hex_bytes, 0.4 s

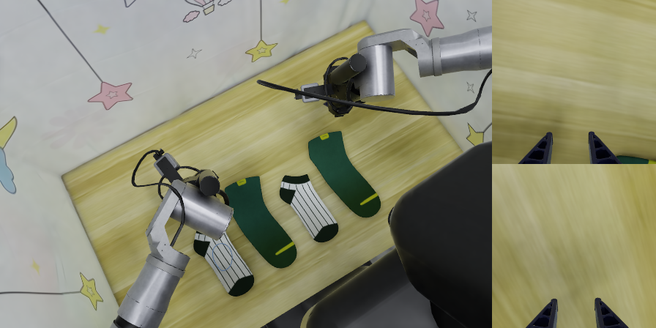R 213 942 440, -22 96 19, -16 -23 96, 28. L -128 929 195, -16 91 38, 75 -14 65, 28. Camera 1002, 0 97 26, 100 0 0

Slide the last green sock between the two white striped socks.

800800800800800800BA585B7CC8207FC8297FAB97
